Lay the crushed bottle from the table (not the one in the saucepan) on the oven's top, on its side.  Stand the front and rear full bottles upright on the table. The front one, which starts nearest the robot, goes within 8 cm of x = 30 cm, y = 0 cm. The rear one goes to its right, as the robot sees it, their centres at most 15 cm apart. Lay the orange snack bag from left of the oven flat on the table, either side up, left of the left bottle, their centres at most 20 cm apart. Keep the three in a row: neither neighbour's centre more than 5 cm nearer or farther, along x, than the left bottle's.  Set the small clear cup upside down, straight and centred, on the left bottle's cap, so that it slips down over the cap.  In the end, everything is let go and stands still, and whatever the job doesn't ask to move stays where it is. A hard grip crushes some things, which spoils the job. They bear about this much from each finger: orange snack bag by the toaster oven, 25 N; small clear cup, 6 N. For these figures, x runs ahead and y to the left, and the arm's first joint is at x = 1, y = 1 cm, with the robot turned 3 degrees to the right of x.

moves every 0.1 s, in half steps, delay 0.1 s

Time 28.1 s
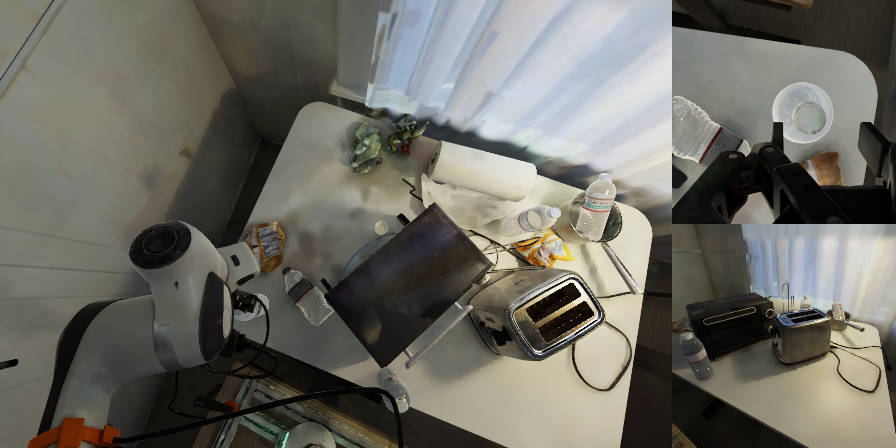C577 R441670241493597475403500524058e476556153

R505528487
R505524487
R503522486
R503522486
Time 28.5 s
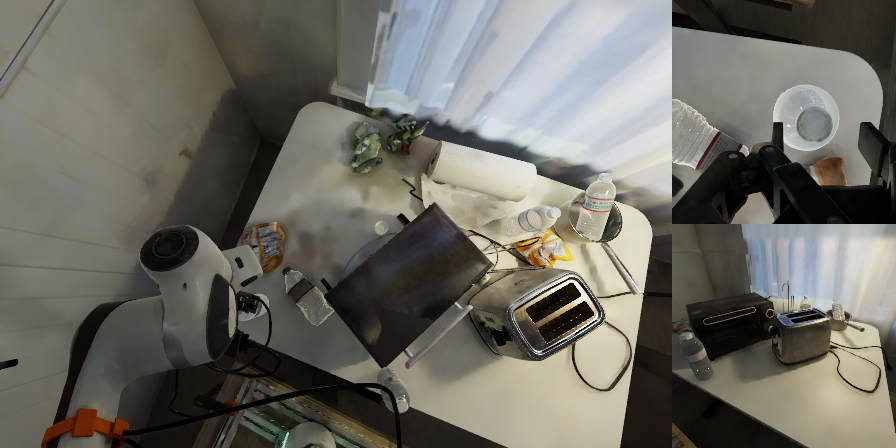C577 R442674241493596474403500524058e476556154

R503524484
R503524486
R503518486
R504514489
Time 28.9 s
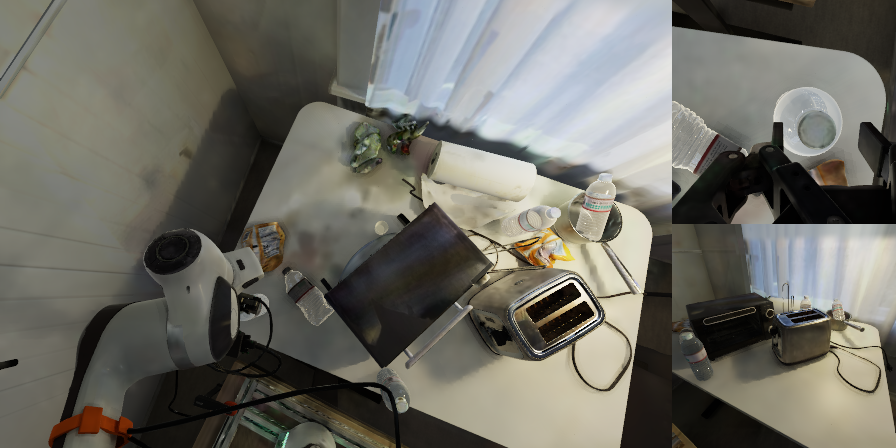C577 R442676240493596475403500524058e476556155

R503510491501500498460
R503508491501500498460
R503506491501500498460
R503506491501500498460
